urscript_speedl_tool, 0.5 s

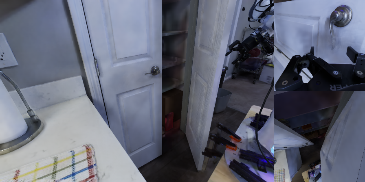R 595 241 879, -71 70 8, -70 -71 1, 79. Camera 319, -3 44 90, 100 7 0

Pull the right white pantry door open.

speedl(in_tool([-0.002, 0.000, -0.003, 0.00, -0.01, 0.00]), a=5)
rq_move(1)
